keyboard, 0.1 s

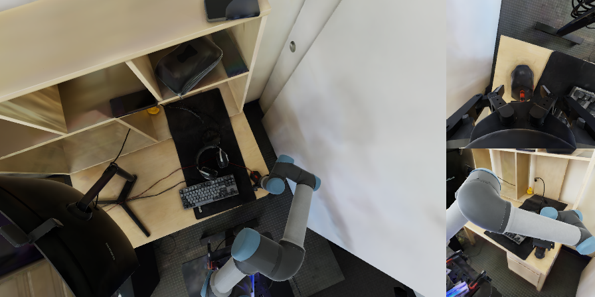R 224 1122 -22, -6 100 7, -80 -1 -60, 85. Camera 1178, 0 99 16, 100 0 0

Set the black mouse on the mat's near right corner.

> f5
